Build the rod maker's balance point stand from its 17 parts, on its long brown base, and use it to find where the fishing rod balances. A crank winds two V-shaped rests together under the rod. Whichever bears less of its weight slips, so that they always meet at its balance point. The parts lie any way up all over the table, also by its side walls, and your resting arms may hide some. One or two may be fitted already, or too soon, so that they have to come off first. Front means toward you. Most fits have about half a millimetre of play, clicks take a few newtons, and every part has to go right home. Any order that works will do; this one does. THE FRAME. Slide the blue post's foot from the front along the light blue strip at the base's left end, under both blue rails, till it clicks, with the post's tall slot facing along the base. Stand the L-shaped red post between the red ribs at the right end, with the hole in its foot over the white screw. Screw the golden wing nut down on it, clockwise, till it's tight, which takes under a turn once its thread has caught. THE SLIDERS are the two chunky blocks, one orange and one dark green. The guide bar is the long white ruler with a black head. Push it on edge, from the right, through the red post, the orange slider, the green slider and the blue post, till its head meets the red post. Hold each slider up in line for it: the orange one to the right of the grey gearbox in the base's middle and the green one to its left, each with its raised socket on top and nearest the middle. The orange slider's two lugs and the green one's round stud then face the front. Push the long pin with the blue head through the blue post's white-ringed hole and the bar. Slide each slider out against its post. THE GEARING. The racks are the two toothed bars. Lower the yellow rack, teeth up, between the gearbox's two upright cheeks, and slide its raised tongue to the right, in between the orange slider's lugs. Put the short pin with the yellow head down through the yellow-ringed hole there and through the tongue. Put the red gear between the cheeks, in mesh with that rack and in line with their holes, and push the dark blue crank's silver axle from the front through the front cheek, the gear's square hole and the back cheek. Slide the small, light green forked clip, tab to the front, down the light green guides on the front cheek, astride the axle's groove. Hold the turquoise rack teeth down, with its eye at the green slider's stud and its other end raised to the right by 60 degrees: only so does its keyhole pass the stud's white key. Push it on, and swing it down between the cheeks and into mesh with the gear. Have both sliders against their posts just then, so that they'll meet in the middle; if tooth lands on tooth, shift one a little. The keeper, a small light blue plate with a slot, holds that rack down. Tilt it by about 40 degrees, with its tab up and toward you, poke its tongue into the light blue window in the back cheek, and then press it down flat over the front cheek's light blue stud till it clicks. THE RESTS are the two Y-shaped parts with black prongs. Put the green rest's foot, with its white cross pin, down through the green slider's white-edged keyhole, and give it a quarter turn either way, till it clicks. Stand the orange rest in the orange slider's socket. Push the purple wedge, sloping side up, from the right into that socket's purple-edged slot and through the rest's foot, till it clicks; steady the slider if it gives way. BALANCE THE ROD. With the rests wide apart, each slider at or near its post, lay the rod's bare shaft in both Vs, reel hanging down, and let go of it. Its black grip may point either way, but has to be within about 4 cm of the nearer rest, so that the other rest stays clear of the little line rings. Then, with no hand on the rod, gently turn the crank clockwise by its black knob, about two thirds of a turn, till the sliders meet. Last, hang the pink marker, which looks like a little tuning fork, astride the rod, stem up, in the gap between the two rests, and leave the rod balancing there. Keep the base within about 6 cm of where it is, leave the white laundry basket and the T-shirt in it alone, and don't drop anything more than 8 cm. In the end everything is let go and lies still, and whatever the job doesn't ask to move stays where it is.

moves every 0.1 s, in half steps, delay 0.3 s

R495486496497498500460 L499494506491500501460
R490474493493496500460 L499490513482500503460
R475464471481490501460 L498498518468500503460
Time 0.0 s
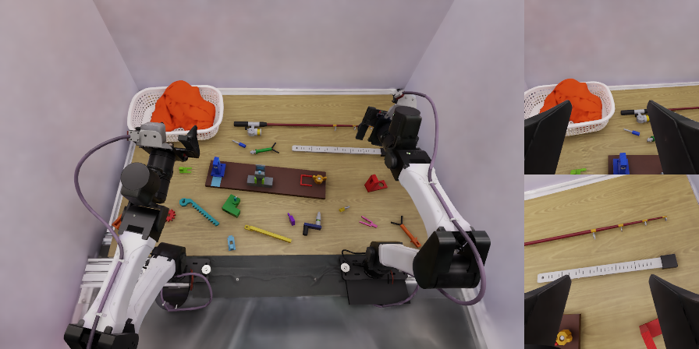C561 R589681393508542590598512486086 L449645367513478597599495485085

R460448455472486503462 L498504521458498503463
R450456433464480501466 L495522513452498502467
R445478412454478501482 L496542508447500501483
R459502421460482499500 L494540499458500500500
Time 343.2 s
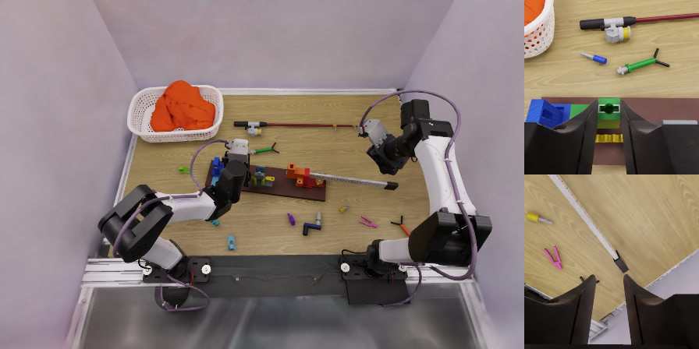C561 R597694363487595529557483580030 L485708380512526596599501488024

R548544485471446479500
R544544483473452483500
R539544479474460487500
R531542478476468490500
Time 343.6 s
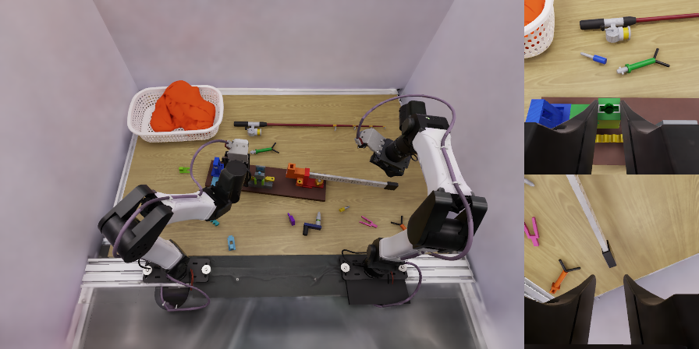C561 R604700364491598516536488593030 L485708380512526596599501488024

R524540475478474493500
R519534474482480496500
R515530477485486496500
R512526479488490496500
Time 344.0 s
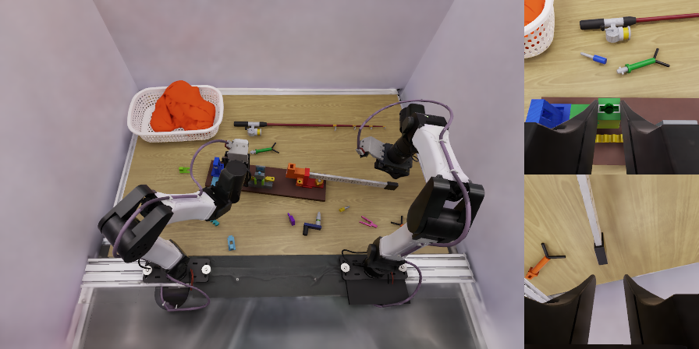C561 R609705364494600507520494598030 L485708380512526596599501488024

R510528480489492498500
R512530479489494498500
R512530479489494498500
R509526479489496498500
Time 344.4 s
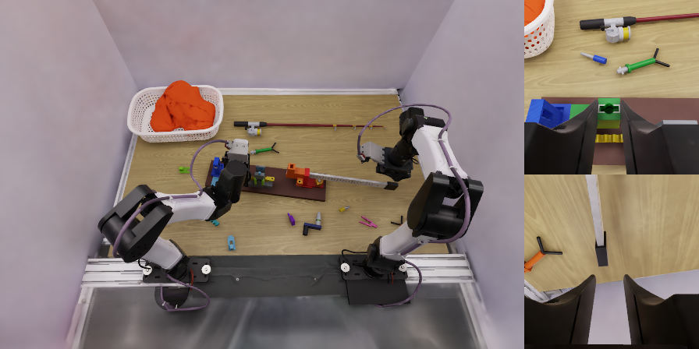C561 R610708364495600504515496599030 L485708380512526596599501488024

R506518481490496500500
R505514479490498500500
R503512480490498500500
R502512479490498500500
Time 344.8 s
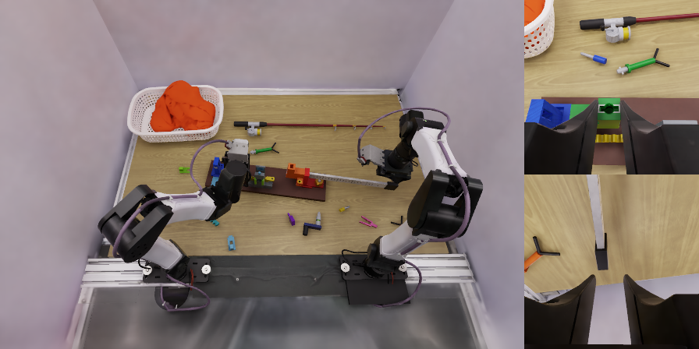C561 R611711363496600504513497599030 L485708380512526596599501488024

R502512479490498500500
R502510479490498500500
R500506483493500500500
R500502486494500499500
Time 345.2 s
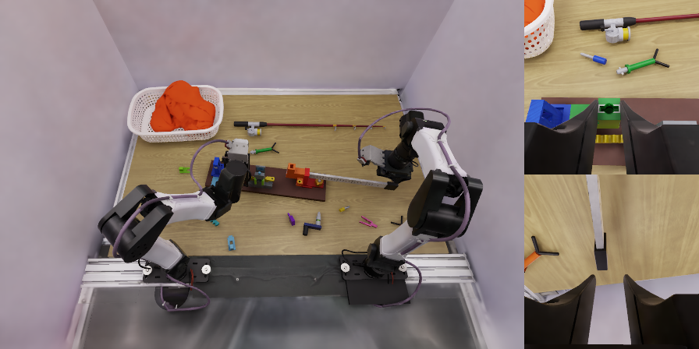C561 R612711363496600503512497599030 L485708381512526596599501488024

R499502491
R498500494
R498498497
hold
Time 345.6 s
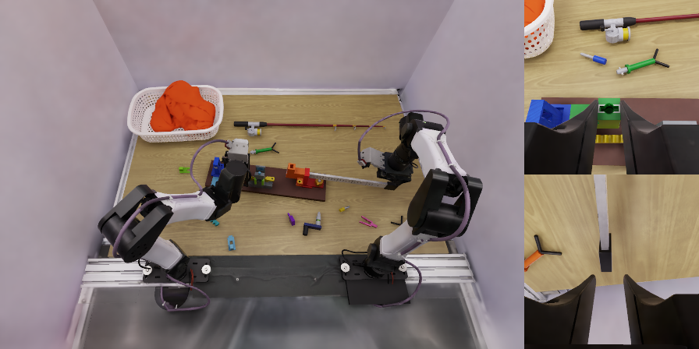C561 R612712362496600501512499599030 L485708381512526596599501488024

hold
hold
hold
hold
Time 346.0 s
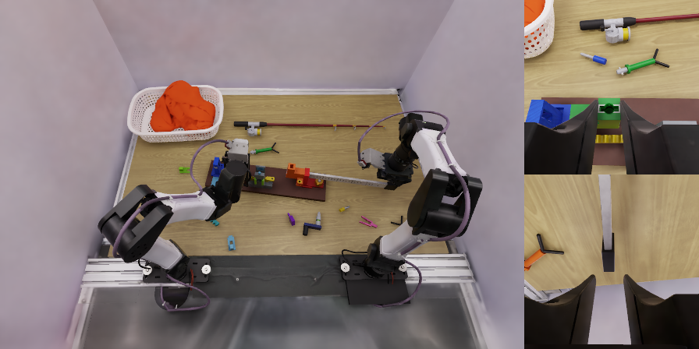C561 R612712361496600500512500599030 L485708381512526596599501488024

R507514500
R513526498
R512530499
R515528507
R515524514
R514526517
R513526515
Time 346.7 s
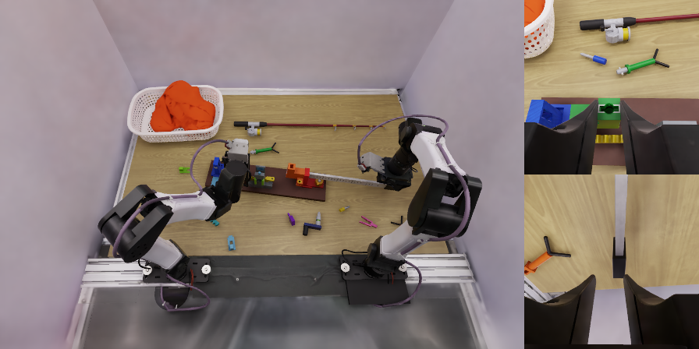C561 R612716358496600497513503599030 L485708381512526596599501488024

R512524514
R514526512
R515528511
R517532510
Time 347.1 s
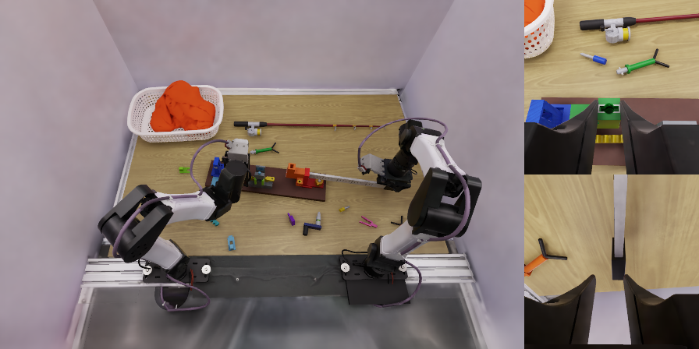C561 R613718359496600498512502599030 L485707381512526596599501488024

R517528510
R517526510
R516524508
R516524508
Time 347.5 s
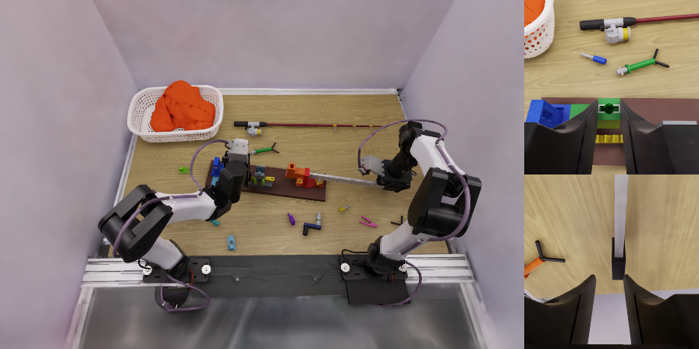C561 R613719359495600499511501599030 L485707381512526596599501488024

R516524508
R516522508
R516522508
R516522508
R516522508
R516522508
R516522508
R516522508
R516522508
R508506504
R502490499499500498500
R502490499
R503492500
R500486503
R497478502
R497476507
R500476514503502498500
R501480519
R501484519
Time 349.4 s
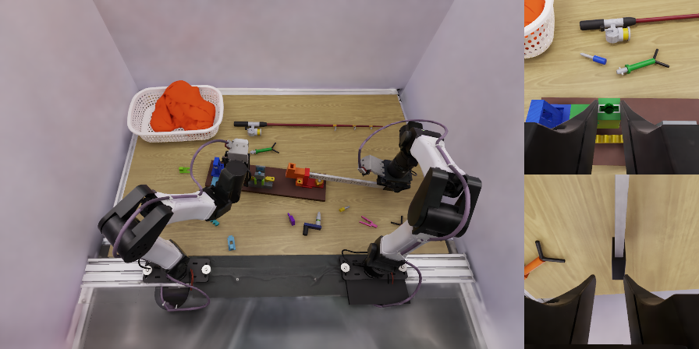C561 R613718359495600499511502599030 L485707381512526596599501488024

R502486516
R500488514
R499490516
R498492514
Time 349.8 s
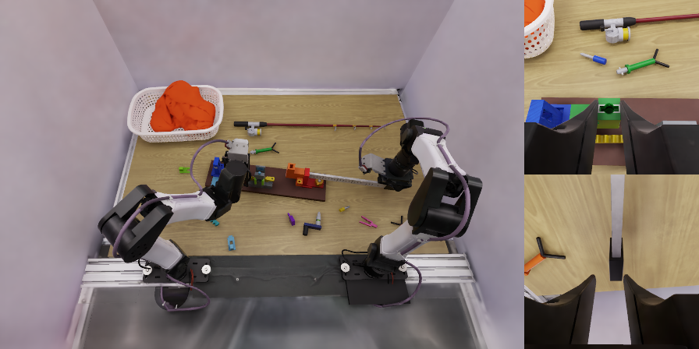C561 R614717359495600499512502599030 L485707381512526596599501488024

R499496508
R498500504
hold
hold
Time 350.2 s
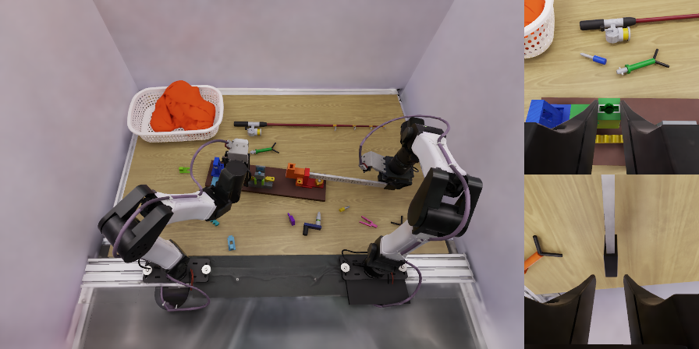C561 R614715361496600500512500599030 L485707381512526596599501488024

hold
R503510500
R507518500
R506520498
R508524497
R511528495
R513530494
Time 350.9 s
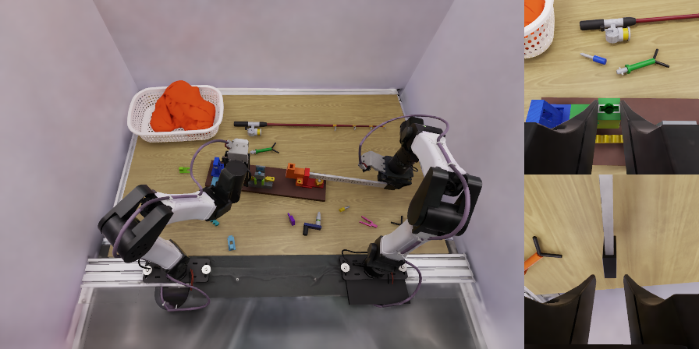C561 R614716361496600500512501599030 L485707381512526596599501488024

R511528495
R511528495
R514528495
R514526492
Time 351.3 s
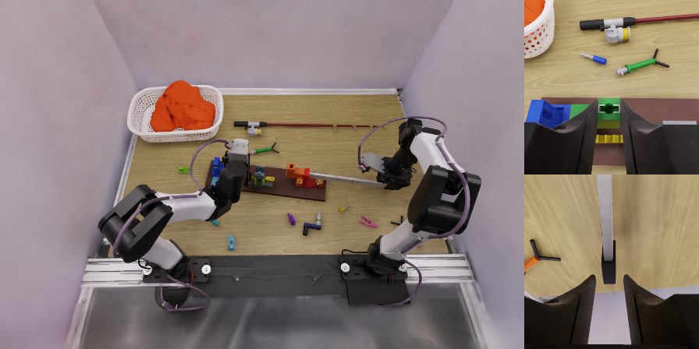C561 R614718361496600500512501599030 L485707381512526596599501488024

R513522494
R510516493
R508514494
R507514493
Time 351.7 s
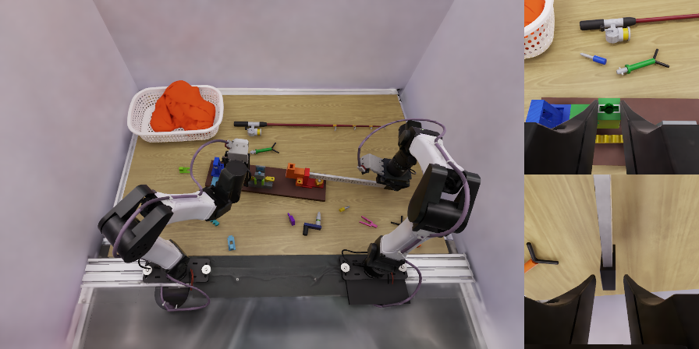C561 R614720361496600500512501599030 L485707381512526596599501488024

R507514493
R507510493
R505506497
hold
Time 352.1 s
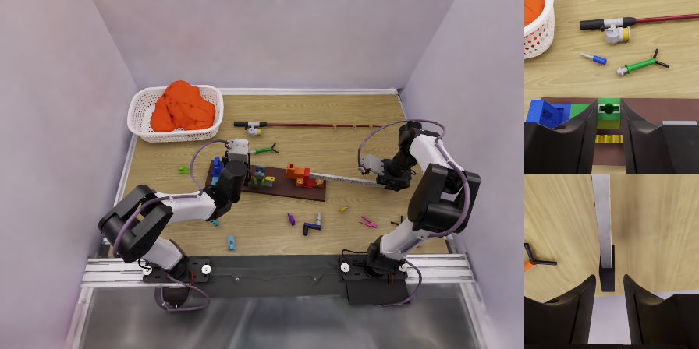C561 R615721361496600500512501599030 L485707381512526596599501488024

hold
hold
hold
R498502501
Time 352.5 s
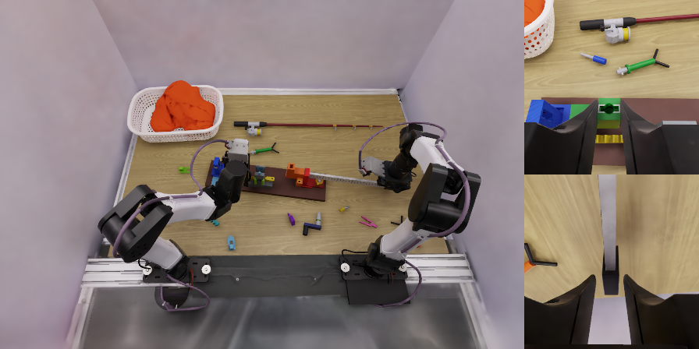C561 R615722360496600500512501599030 L485707381512526596599501488024

R500506503
R500506503
R498506501
R498504501
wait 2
R497502500498500501469
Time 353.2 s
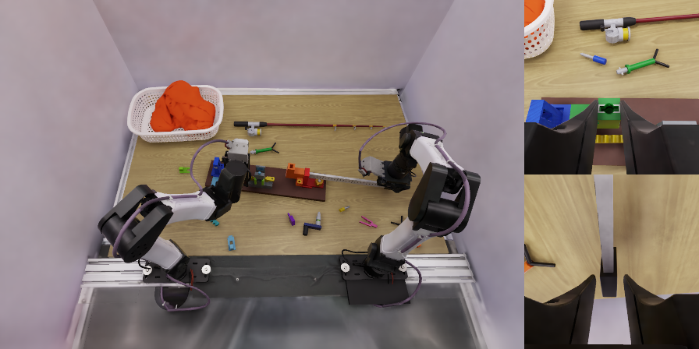C561 R616723361496600500512500599030 L485707381512526596599501488024

R497502500498500501469
R497500500498500501481
R500500500498502501487
R500500500498502501487
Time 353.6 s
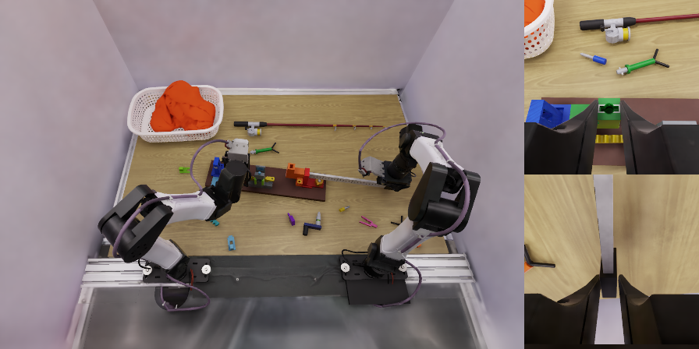C561 R616723361496600500512501599014 L485707381512526596599501488024

R500500500500500500487
hold
hold
hold
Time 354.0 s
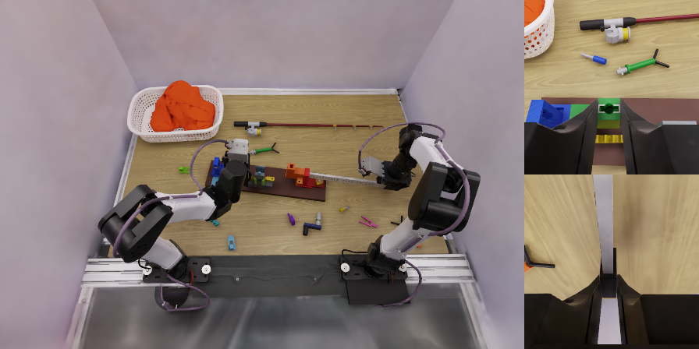C561 R616723361496600500512501599014 L485707381512526596599501488024

hold
R500490497500502497506
R500480497498502494500
R501474494499502491500
R503466493499504488500
R503468493500504490500
R502470496501502492500
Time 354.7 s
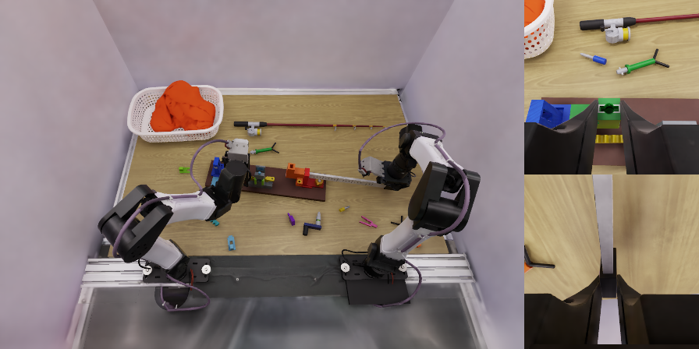C561 R616723361496600499512501599014 L485707381512526596599501488024

R503474500503502493500
R504476502503500493500
R502476503504500492500
R502478503505500494500
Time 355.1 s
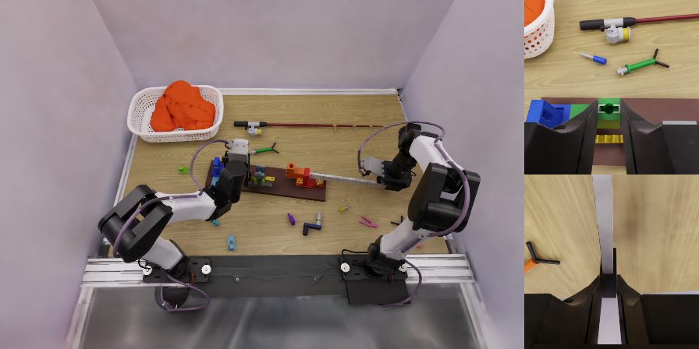C561 R615722360498600498513502599014 L485707381512526596599501488024

R504480502504500495500
R502486503
R500494503
hold
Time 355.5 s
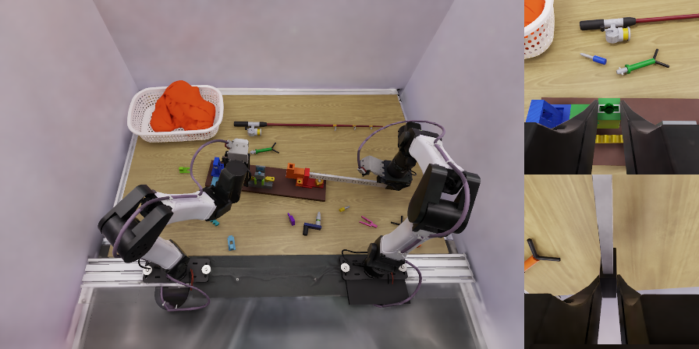C561 R616720360500600499513501599014 L485707381512526596599501488024

hold
hold
hold
R487504502502498506500
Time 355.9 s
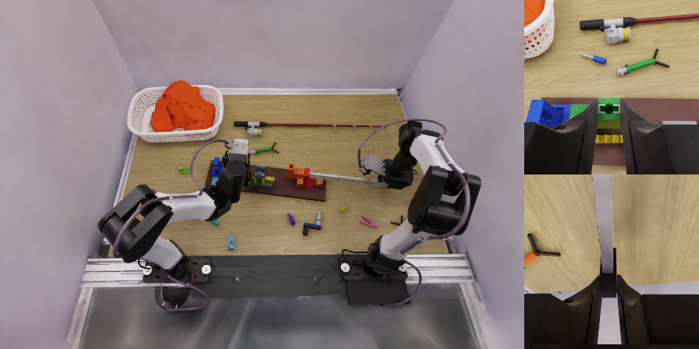C561 R616719360501600499513501599014 L485707381512526596599501488024

R475506503501498512500
R459506505501498512500
R445506505501500509500
R434506503501500509500
R430506501501502509500
R433508499500504510500
R433512496498506511500
R420516498498504514500
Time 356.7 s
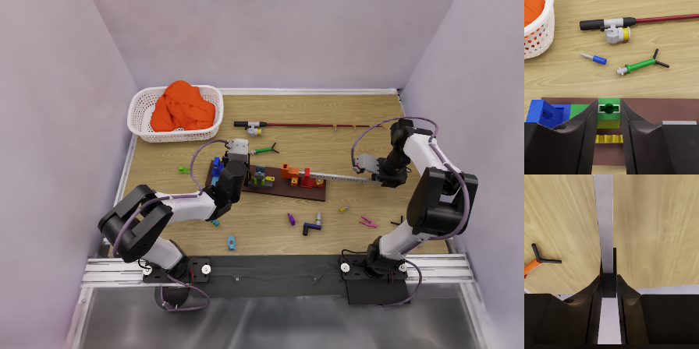C561 R609718362501600501512499599014 L485707381512526596599501488024

R407518505500502520500
R399520510502500523500
R388522516501498529500
R382524520503496532500
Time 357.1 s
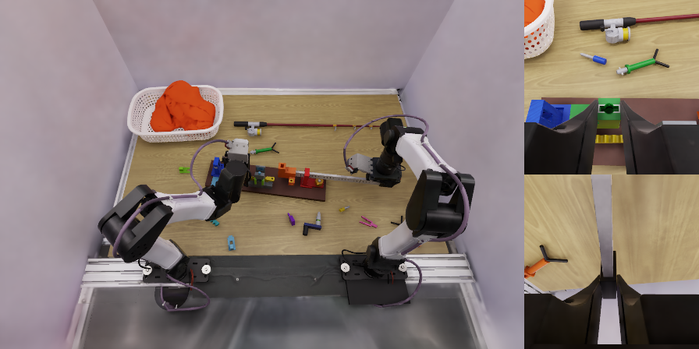C561 R607716360510600498514500599014 L485707381512526596599501488024

R374526526504494537500
R387526527502494538500
R385526528503494539500
R383526529505494541500
